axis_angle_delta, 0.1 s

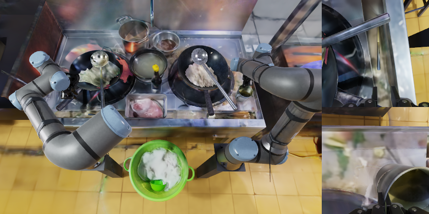R 477 -568 100, -17 0 -99, -99 0 17, 6. L 305 491 255, -2 -10 -99, -99 14 0, 23. Camera -220 12 1202, 43 -1 -90, 0 -100 1

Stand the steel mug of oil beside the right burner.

right position: -0.1 -0.1 -0.5; rotation: -0.34 0.94 0.01 0.1; gripper: 3.4
left position: 0.0 0.0 0.0; gripper: 2.3
